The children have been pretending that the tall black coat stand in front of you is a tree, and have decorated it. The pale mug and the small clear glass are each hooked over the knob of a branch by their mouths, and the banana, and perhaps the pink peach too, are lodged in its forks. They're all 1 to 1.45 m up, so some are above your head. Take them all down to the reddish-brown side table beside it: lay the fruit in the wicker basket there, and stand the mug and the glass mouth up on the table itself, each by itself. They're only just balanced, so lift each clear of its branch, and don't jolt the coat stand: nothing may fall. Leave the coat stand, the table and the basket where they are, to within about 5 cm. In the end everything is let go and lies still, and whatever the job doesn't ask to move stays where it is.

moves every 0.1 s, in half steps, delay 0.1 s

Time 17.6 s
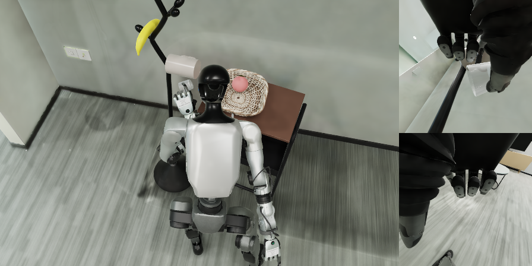C557 R575884357504598522488479597091e557819412 L484802510514497599458409503045e468826443

L570500509497522510490
L577498510499524510490
L589496513501528512490
L568500507499522510490
L568498503499522512490
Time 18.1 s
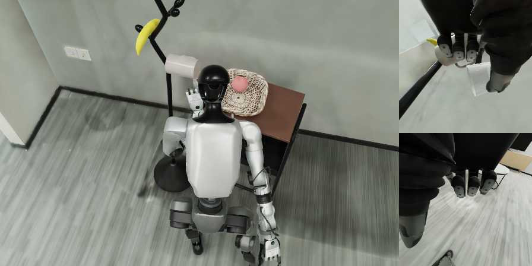C557 R575884357504598522488479597091e557819412 L499801514530500595466406510045e472826450

L578492500501524514490
L590490501503528516490
L593490495504528520490
L593490493506528523490e525494520
L585490490506526521490e523494516
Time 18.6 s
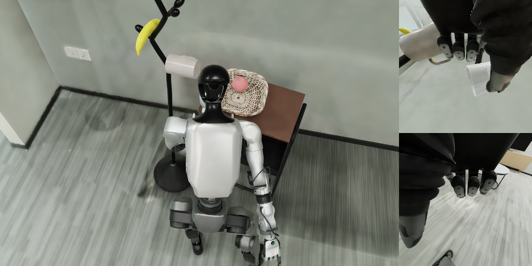C557 R575884357504598522488479597091e557819412 L517800515547504588482403514045e475824456

L585490486508526523490
L584488482510524525490
L574492479508522521490
L574496475510522525490
L580496472514522529490
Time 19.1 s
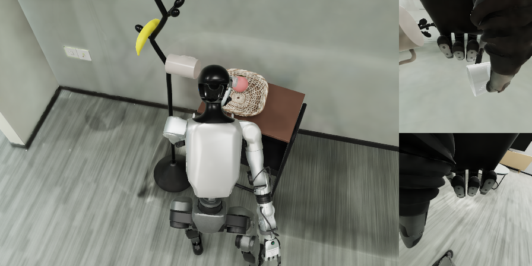C557 R575884357504598522488479597091e557819412 L532799514558509581500401511045e479822461

L562496475512518523490
L560500472512518523490
L565504469516520527490
L573506463522522534490
L571510459521522536490
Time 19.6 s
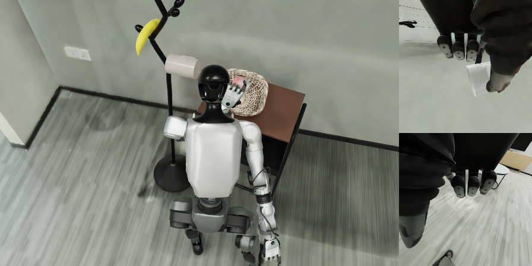C557 R575884357504598522488479597091e557819412 L547799509567515573525403498045e481819467

L567514459521520536490e513472539
L561516458523518536490e513468541
L553522460523516536490
L547528461524514534490
L543528461528516534490
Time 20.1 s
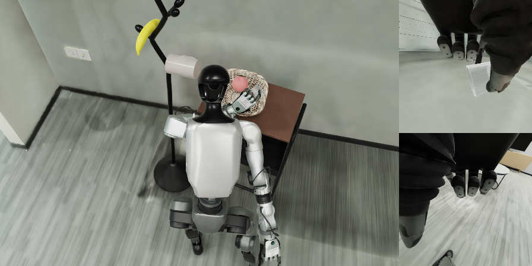C557 R575884357504598522488479597091e557819412 L559803502571522567547414479044e483814473

L539528463528514534490e516468527
L535528462530514534490e518464529
L531532464530512532490
L524538468528510530490
L524540468530510532490
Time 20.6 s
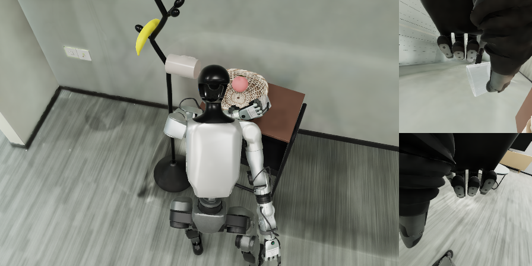C557 R575884357504598522488479597091e557819412 L567810493571526565564437456044e486808478

L522540470532510530490
L518540469532510530490e527466516
L514540473532510526490e527466514
L508538479528508524490
L505532488521504518490
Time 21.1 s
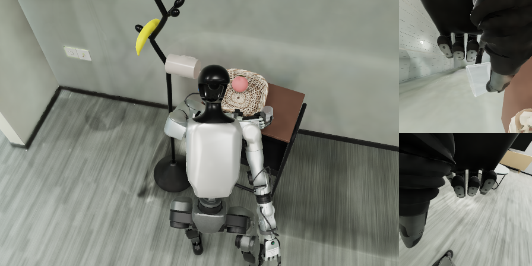C557 R575884357504598522488479597091e557819412 L571819486571528565570466437044e490802481

L504524494519502515490
L506518494519502513490
L504514496517500513490
L504512498515500511490e524474504
L504504498512500507490e524476502
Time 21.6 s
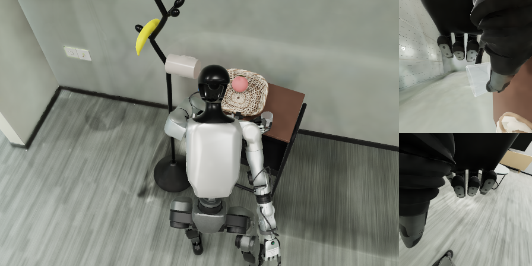C557 R575884357504598522488479597091e557819412 L572825484569528567572485433044e493799482

L504504504511496509490
L501508512513492513490
L501510510515494515490
L501504508509494509490
L502498506504496502490
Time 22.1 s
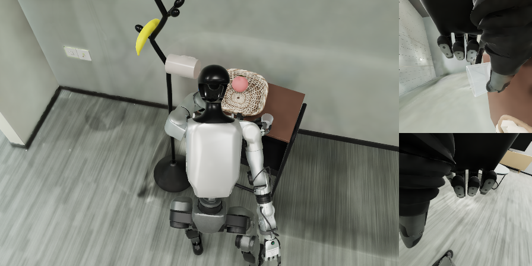C557 R575884357504598522488479597091e557819412 L572828483566527570573500432044e496794483

L504494506
L505492508
L505492508
L506492506
L504492506
L504494506
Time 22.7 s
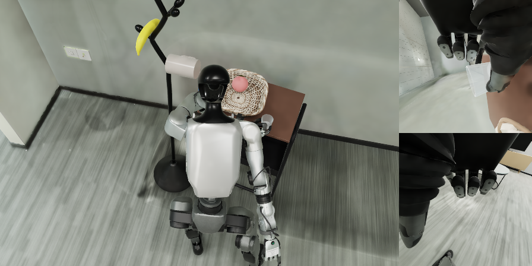C557 R575884357504598522488479597091e557819412 L572828482565528570573500432044e497794483

L502496504
L502496502
Le508494499
hold
hold
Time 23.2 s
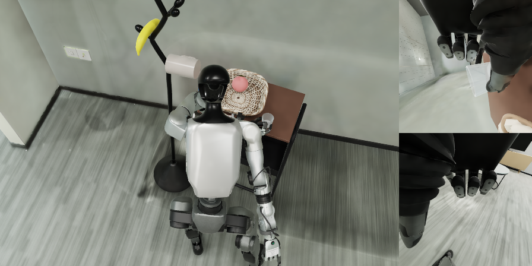C557 R575884357504598522488479597091e557819412 L572827483565527571574499433044e497793483

L498504500
hold
hold
hold
hold
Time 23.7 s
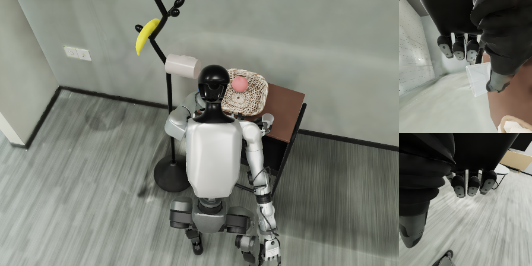C557 R575884357504598522488479597091e557819412 L572827483565527571574500432044e498793482

hold
hold
L500504504
L502508506
L502510506
L502512504
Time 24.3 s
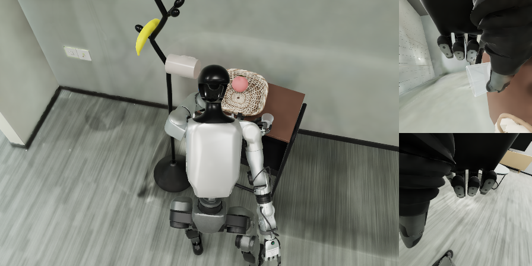C557 R575884357504598522488479597091e557819412 L572828484565527571574499433044e498794482

L500512502
L500512500
L500510500
L500512500
L500512498
